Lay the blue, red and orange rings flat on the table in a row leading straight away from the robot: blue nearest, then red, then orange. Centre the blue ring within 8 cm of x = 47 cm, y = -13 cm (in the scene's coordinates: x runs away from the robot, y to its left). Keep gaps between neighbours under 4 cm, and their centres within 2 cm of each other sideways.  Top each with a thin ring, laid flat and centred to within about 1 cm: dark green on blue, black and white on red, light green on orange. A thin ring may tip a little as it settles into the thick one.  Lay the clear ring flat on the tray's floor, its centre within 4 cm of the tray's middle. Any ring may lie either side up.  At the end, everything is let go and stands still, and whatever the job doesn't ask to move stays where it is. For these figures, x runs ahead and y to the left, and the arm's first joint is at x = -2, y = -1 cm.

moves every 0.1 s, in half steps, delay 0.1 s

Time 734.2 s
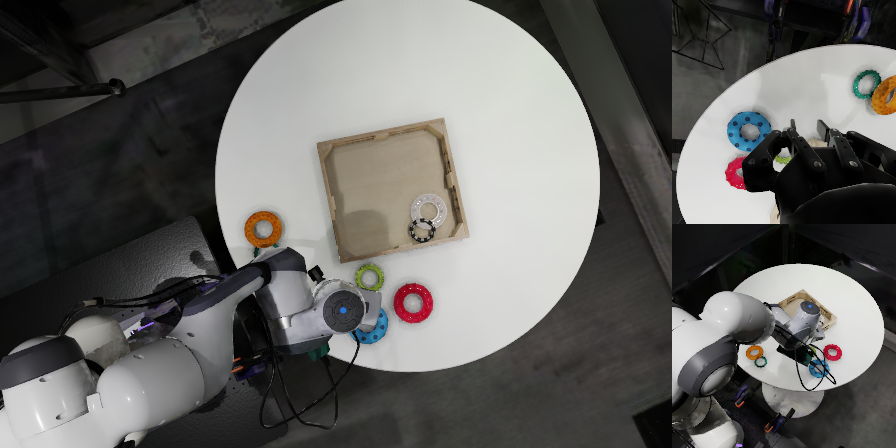C586 R491834232490599504444491582043e408697196

R446498558487494488500
R449498559489494487500
R449500559489494487500
R450500561489494487500
R448500562492494488500
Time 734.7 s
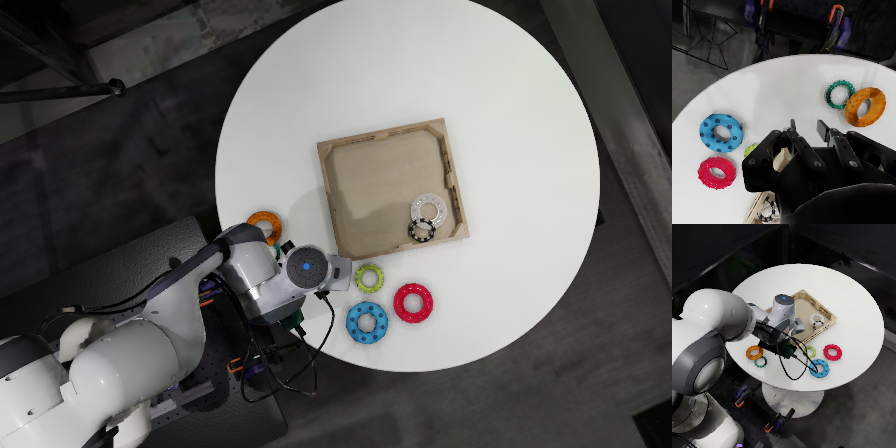C586 R478834244492600497439497579043e402696198

R449500563492494488500
R451498563492494488500
R451500563489492487500
R449500563489492487500
R447504564488492490500
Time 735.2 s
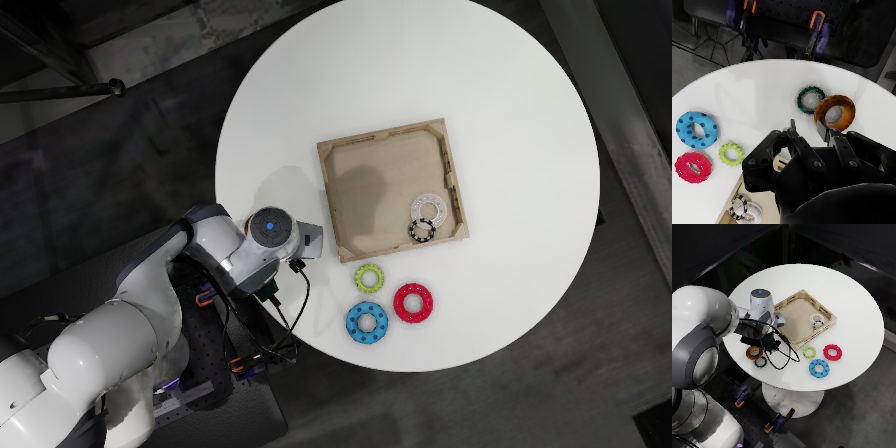C586 R466834256495600492435503576043e398696199

R449506563488492490500
R467506546492496493500
R474510542493496495500
R481512538493498495500
R481514538493498495500
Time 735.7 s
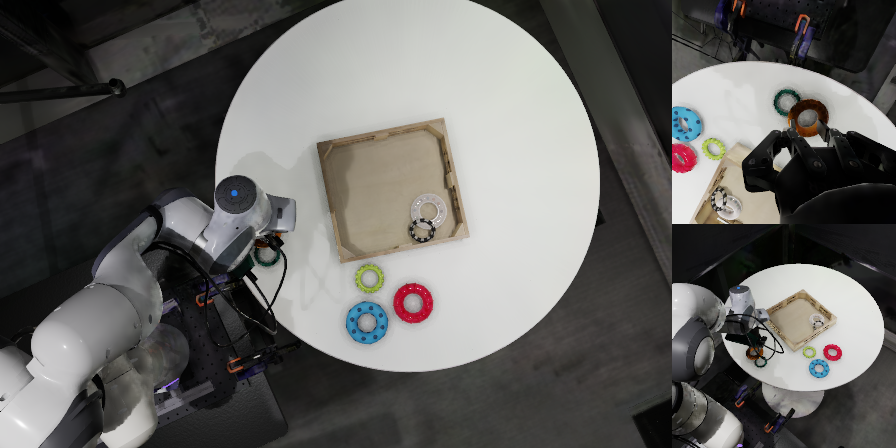C586 R456835265500599487432509572043e396696201

R482512540494498496500
R493508535
R498508532
R500506531496498497500
R497508530495498498500
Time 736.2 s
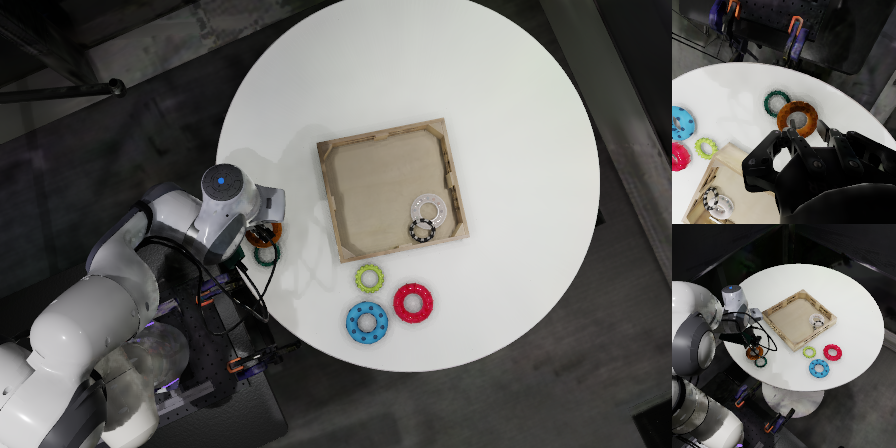C586 R451836268501599485431511571043e397696203

R496508531495498498500
R496508533495498498500
R496508533
R499506530
R504504525
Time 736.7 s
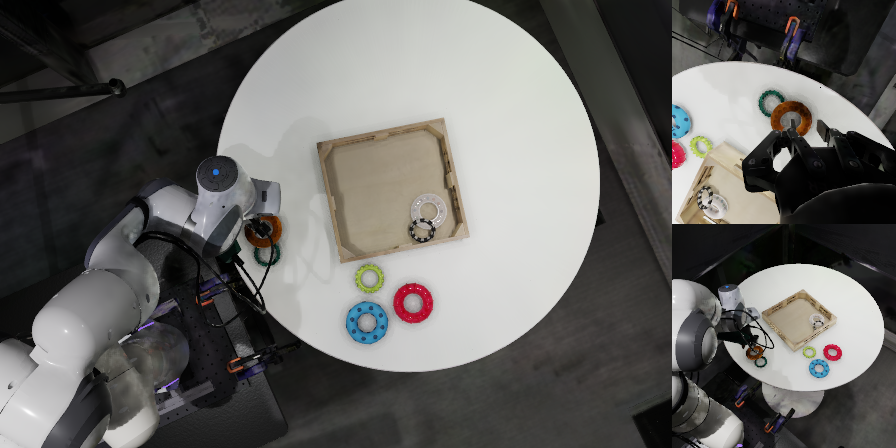C586 R449837271501599484430512570043e398697204

R508504521
R509504518
R509504518
R509504518
R506504517
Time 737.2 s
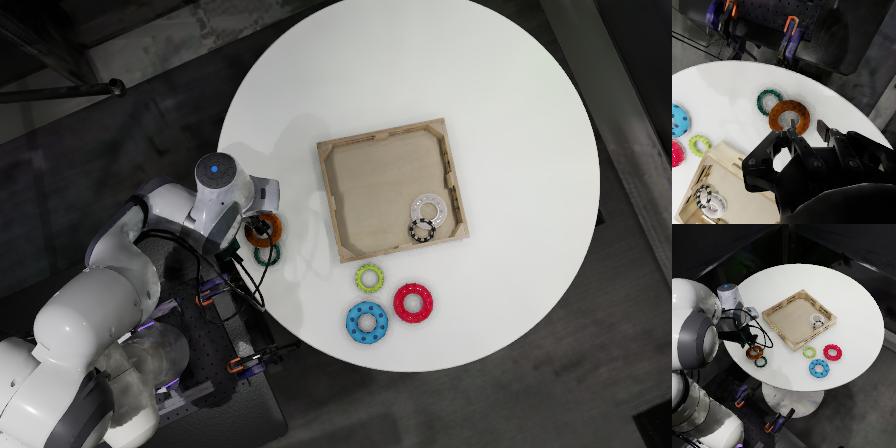C586 R449837272501599483430513570043e399697205

R505504511
R503502505
hold
hold
R503498496
